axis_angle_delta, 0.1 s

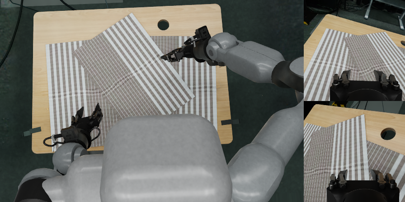R 505 -111 82, 21 55 -81, 48 -78 -41, 60. L 294 185 172, 70 -8 -71, 14 -96 24, 60. Camera 38 -21 1502, 20 -1 -98, -5 -100 0

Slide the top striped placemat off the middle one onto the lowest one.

right position: 0.0 0.3 -1.0; rotation: -0.36 0.03 0.93 0.2; gripper: 6.0
left position: 1.1 -1.6 -0.5; rotation: -0.61 0.33 0.72 8.9; gripper: 6.0
